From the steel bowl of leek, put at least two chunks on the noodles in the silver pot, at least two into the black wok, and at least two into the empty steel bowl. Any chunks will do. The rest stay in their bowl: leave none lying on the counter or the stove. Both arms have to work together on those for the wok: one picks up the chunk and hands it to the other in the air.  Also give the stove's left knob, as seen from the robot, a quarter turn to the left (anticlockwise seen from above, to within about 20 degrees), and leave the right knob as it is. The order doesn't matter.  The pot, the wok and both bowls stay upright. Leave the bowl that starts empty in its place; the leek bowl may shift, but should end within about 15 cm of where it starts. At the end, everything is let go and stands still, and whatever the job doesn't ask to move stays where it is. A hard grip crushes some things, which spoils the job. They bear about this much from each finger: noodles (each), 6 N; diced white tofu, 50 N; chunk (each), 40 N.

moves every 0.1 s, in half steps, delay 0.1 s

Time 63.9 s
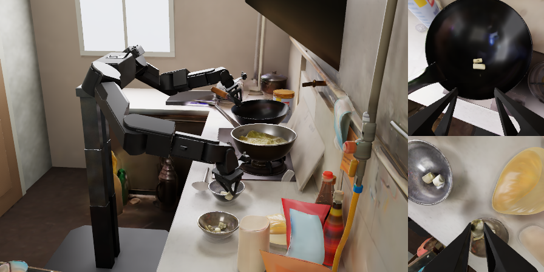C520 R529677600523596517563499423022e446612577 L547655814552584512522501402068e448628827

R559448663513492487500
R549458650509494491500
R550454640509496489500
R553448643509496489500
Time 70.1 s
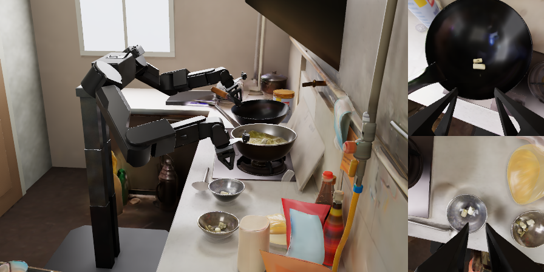C520 R520672614530595504501504400027e438623576 L547655814552584512522501402068e448628827

R430530368497530512500
R429538374497528512500e428466459
R433542374497530512500e434466466
R438554380495528515500
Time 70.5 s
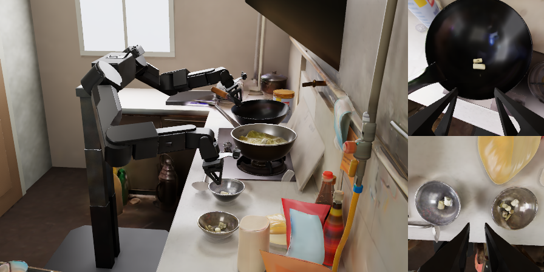C520 R509677593525597499484503401027e426619570 L547655814552584512522501402068e448628827

R441568389496528517500
R455570414497522512500
R469564429499518508500
R479558448499514508500
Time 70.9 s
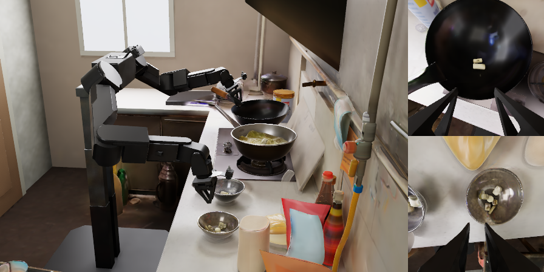C520 R504688582520598496475501403027e422619568 L547655814552584512522501402068e448628827

R486552461499512506500
R494540479500508504500
R493536495
R492526497
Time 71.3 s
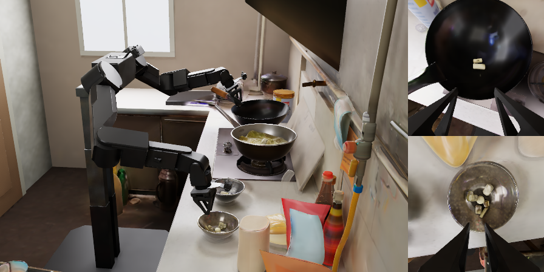C520 R503693577519598494471500404027e422620569 L547655814552584512522501402068e448628827

R489518495
R489516495
R489516495
R489516495
R489516495
